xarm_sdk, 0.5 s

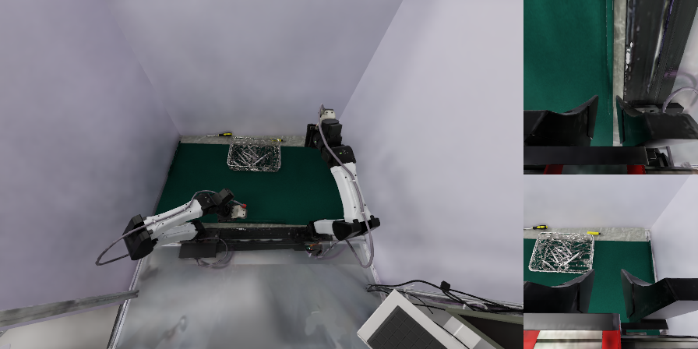R 362 -258 392, 90 -2 -43, -1 -100 1, 50. L 87 151 72, -3 -42 -91, -100 4 1, 33. Camera -173 5 965, 51 -3 -86, -2 -100 3
right.set_servo_cartesian([362.0, -257.6, 392.1, 178.3, -64.6, 0.9])
right.set_gripper_position(488)
left.set_servo_cartesian([86.8, 151.5, 71.9, 179.3, -24.6, -91.9])
left.set_gripper_position(322)

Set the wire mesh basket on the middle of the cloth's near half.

right.set_gripper_position(494)
left.set_servo_cartesian([134.9, 156.1, 136.5, 181.0, -25.7, -83.8])
left.set_gripper_position(331)
